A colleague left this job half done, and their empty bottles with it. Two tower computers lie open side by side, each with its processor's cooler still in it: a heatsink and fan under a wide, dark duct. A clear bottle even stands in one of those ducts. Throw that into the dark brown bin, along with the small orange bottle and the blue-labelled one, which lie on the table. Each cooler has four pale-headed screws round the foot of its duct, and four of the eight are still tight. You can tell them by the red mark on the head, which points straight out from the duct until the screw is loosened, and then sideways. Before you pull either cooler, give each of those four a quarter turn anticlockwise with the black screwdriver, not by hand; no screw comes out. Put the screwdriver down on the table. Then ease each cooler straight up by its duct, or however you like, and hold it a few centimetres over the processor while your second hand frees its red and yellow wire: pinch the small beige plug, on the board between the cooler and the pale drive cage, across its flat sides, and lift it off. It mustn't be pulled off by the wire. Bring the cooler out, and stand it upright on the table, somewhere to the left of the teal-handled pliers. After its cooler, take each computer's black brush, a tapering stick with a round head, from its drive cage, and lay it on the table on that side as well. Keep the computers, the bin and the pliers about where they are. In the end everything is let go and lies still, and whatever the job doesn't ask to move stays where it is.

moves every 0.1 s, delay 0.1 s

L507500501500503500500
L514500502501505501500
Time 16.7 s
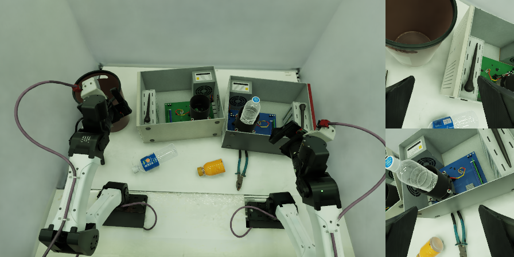C562 R577682339516540590584543466089 L423676366482541589590470532088

L528501504501511502500
L539502507502515503500
L533500507502512503500
L533499510504512503500
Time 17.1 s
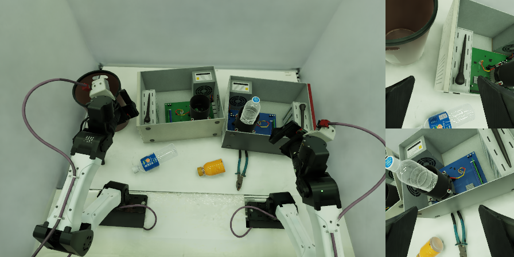C562 R577682339516540590584543466089 L432677366493542591594471520088

L534496511505511504500
L537496511506513504500
L542495510506514504500
L541495510506513504500
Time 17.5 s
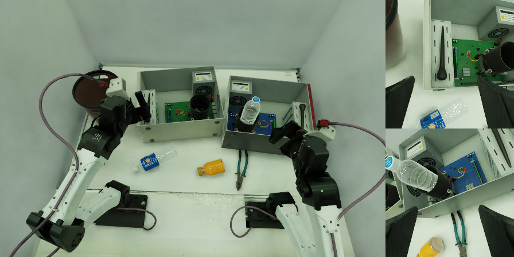C562 R577682339516540590584543466089 L445678367507541591596473505088

L542495510506513503500
L544495510506514503500
L543494510507513503500
L545493509508514502500
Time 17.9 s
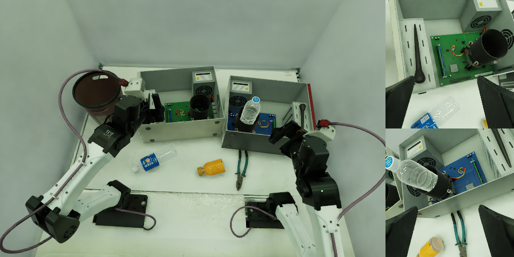C562 R577682339516540590584543466089 L459680369521541589597477488088

L532490508507510501500
L533489507507510501500
L537489506507511501500
L547489505508514501500
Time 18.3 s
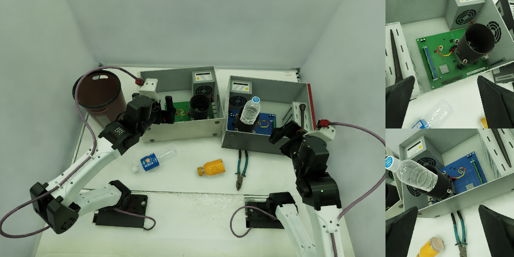C562 R577682339516540590584543466089 L470681369530540587595480476088

L538487505508512499500
L538482506509511498500
L541479506509512497500
L550481505509515498500
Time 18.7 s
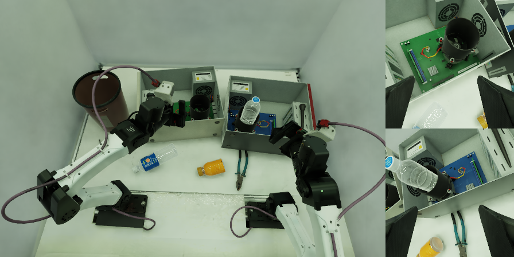C562 R577682339516540590584543466089 L481684369539540583592484464088

L541481504508512498500
L541479504509512497500
L543477503509513497500
L552477503510515497500
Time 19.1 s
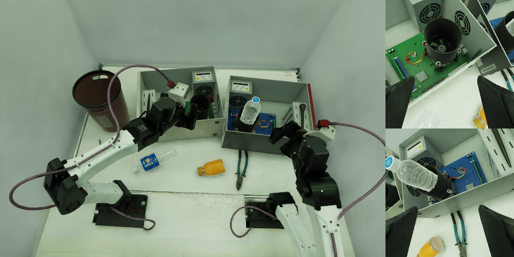C562 R577682339516540590584543466089 L492686369548540578587487453088

L542479503508512497500
L541481502508512497500
L543480502509513496500
L552479502510515496500
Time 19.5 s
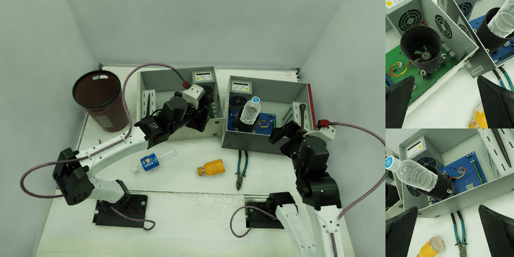C562 R577682339516540590584543466089 L504687369556540573581490442088

L543480501508513496500
L543481501508513496500
L544480500509513496500
L552480500509515495500
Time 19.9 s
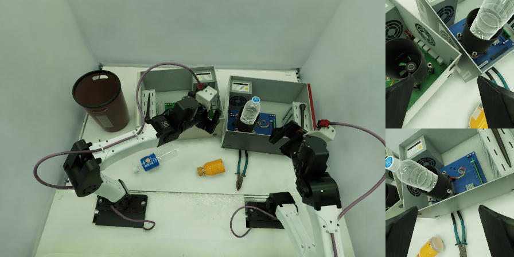C562 R577682339516540590584543466089 L515688368564539566574493433088

L544482499508513496500
L539484500508511496500
L534482501508510495500
L535479502508510494500
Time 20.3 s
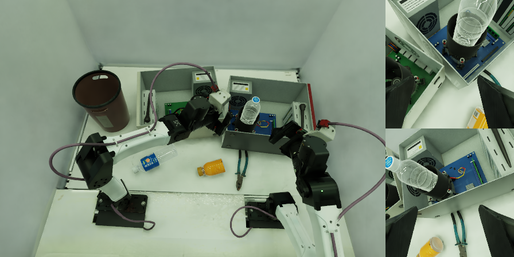C562 R577682339516540590584543466089 L526690367571538560566496425088

L534480502507509494500
L530481501506508495500
L524480501506506495500
L521480501506505495500
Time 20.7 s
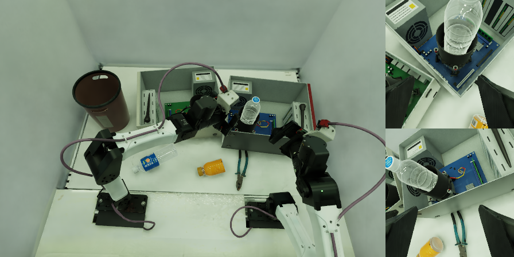C562 R577682339516540590584543466089 L533691368575537555560497420088

L519481502506505495500
L520482503505505495500
L520482503505505495500
L520482502505504494500
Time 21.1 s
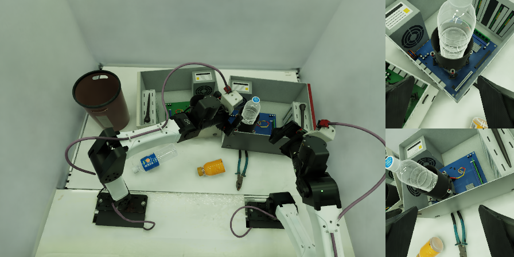C562 R577682339516540590584543466089 L536691368576537553558499418088

L518482501505504494500
L515481501505503494500
L513480502505502494500
L511479502504502494500
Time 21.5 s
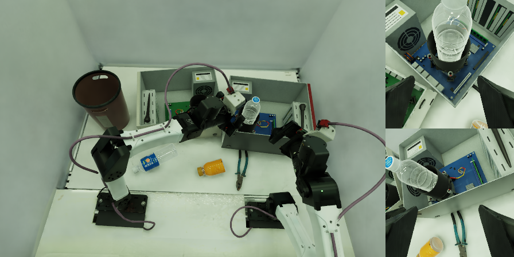C562 R577682339516540590584543466089 L538692367577536552556499417088

L511479502504502495500
L511480502504502495500
L509482502504502495500
L505489501503501497500
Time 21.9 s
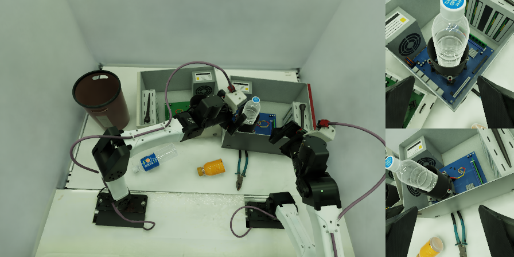C562 R577682339516540590584543466089 L540689368579533552555499417088

L502497500
hold
hold
hold
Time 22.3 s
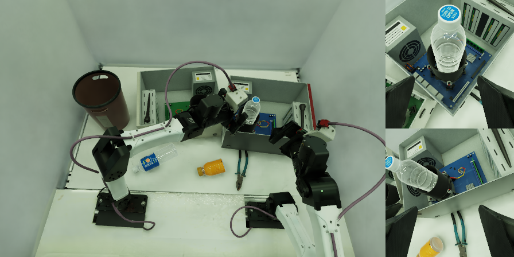C562 R577682339516540590584543466089 L541687368580530552555500416088

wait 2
L504503503
L508504505
L517508510499500499500
L524510514
L530512517
L533512518
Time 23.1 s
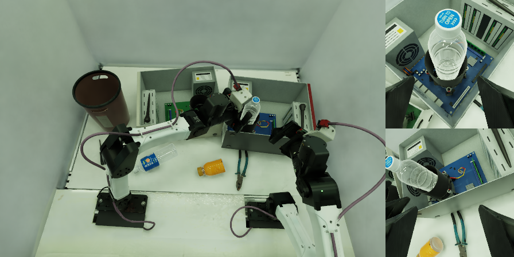C562 R577682339516540590584543466089 L547690371580531552554500416088

L530511517
L526508514
L519505510
L513502507
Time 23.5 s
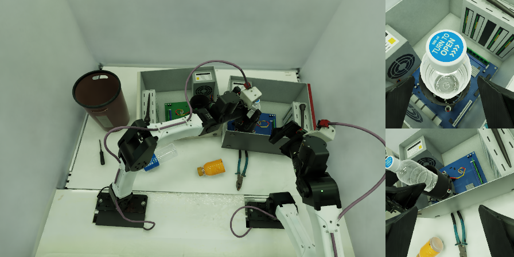C562 R577682339516540590584543466089 L556695377580531552554500416088

L507499503
L503497501
L501497500500500498460
L501497500500500498460
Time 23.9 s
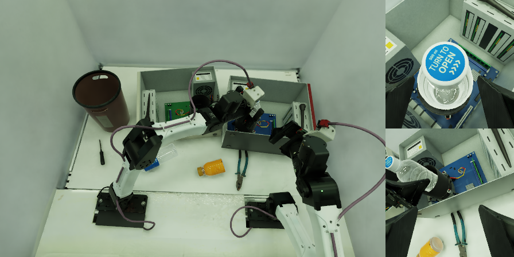C562 R577682339516540590584543466089 L558696379580531552554500416083

L501497500500500498467
L500499499499500499487
L500499499499500499488
L500500499499500500488
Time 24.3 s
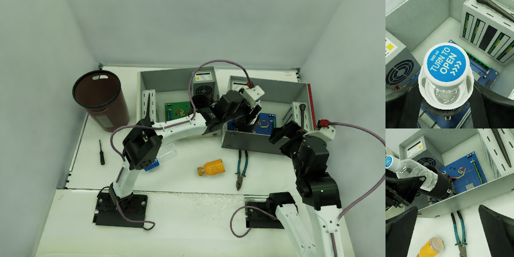C562 R577682339516540590584543466089 L559695379580530552554500416057

L500494499
L500487499
L499472499
L499460498
L497449497
L495444496
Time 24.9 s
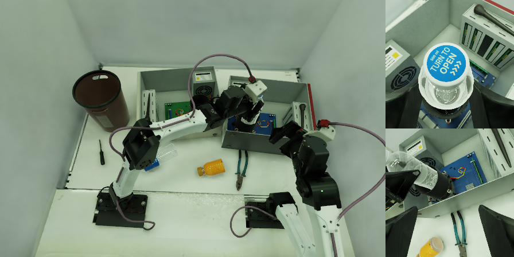C562 R577682339516540590584543466089 L560687379581527552554500416057

L494446495498500502490
L494452495497500502490
L494476495496500505490
L495499495494500508490
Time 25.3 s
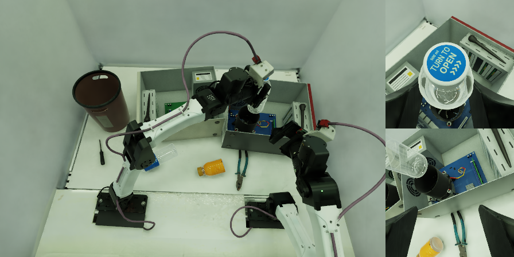C562 R577682339516540590584543466089 L559662379582520553554500416057

L496518496493500510490
L497523496493500509490
L497519497495500507490
L497513497496500505490
